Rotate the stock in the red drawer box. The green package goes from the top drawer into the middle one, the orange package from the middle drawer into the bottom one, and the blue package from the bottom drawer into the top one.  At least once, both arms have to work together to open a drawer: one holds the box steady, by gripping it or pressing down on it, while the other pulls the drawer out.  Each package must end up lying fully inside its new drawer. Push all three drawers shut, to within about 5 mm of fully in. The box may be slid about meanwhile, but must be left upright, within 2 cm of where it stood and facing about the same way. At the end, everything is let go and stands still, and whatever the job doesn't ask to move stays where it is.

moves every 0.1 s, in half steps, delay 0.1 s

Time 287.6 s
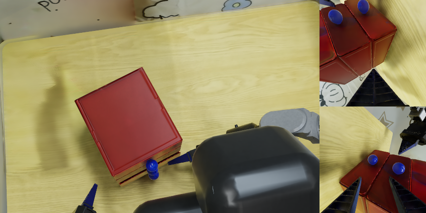C575 R506797292415547475458412477059e621725299 L457792278533540586460588475000e463723172

R492500508
R492500508
R494500507
R494498507
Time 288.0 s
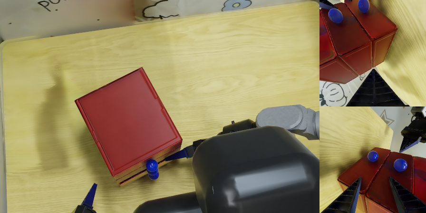C575 R504797294415547475458412477059e620726300 L457792278533540586460588475000e463723172

R494498509
R494500509
R497500503
hold
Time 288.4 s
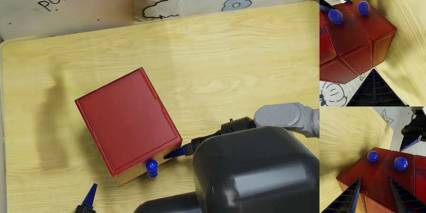C575 R503798295415547475458412477059e619725301 L457792278533540586460588475000e463724172

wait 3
R505474489
R511450478498498500500
R511424480
R505410489
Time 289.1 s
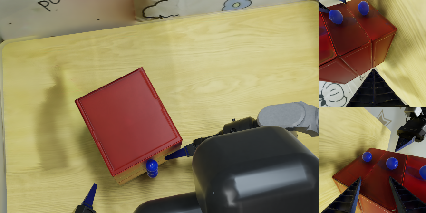C575 R505791294415547475458412478059e621720303 L457792278533540586460588475000e463724172

R498430502
R493458505
R493484511
R493496513
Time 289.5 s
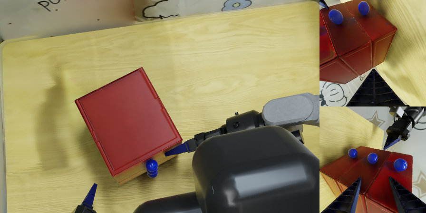C575 R504779295415546474458412478059e622711307 L457792278533540586460588475000e463724172

R498502508
hold
R523496487
R546494469
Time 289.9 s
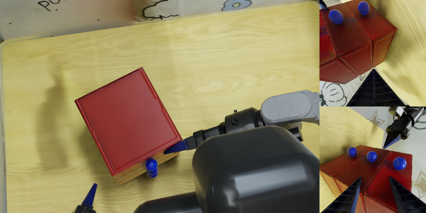C575 R504778295415546474458412478059e623710307 L457792278533540586460588475000e463724172

R564490481
R565484504
R559484519
R535490510
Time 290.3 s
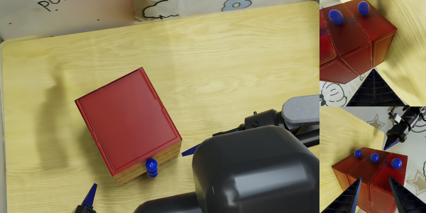C575 R515776294416547474458412478059e631706301 L457792278533540586460588475000e463724172

R528494510
R530492511
R532494513
R525494508
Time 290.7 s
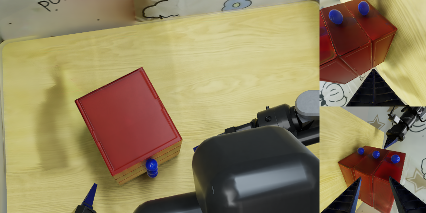C575 R522774297415546474458412478059e635702296 L457792278533540586460588475000e463724172

R521498507
R517498506
R515498505
R514498503
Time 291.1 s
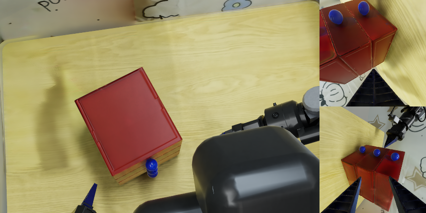C575 R526773298415546474458412478059e637700294 L457792278533540586460588475000e463724172

R512500503
R512500503
R512498503
R508500502
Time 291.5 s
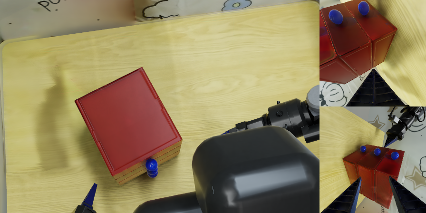C575 R528772299415546474458412478059e638699293 L457792278533540586460588475000e463724172

R504502499
hold
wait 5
L496488491500500500540
L494476482500500500540
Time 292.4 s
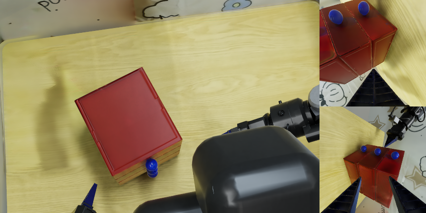C575 R529772299415547474458412478059e638699293 L457791277533540586460588475004e463723171

L491472477500500500540
L493472478500502500530
L495482487500500500517
L499494496500500500507
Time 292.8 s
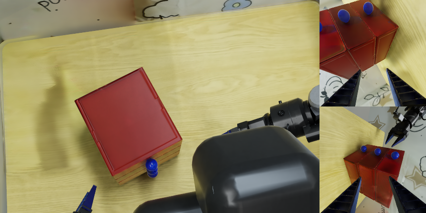C575 R529772299415547474458412478059e638699293 L455786274533540586460588475056e464719169

hold
hold
hold
hold
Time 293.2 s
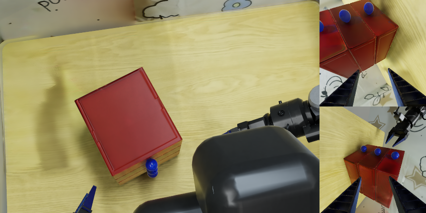C575 R529772299415547474458412478059e638699293 L455786273533540586460588475059e464718169

hold
hold
hold
hold
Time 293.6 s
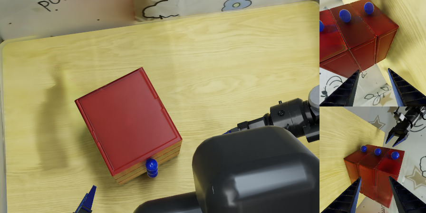C575 R529772299415547474458412478059e638699293 L455786273533540586460588475059e464718169

hold
hold
hold
hold
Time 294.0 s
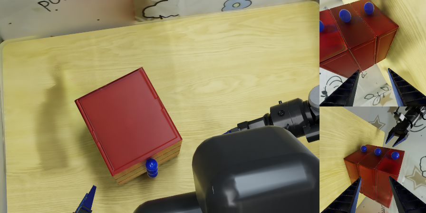C575 R529772299415547474458412478059e638699293 L455786273533540586460588475059e464718169

done
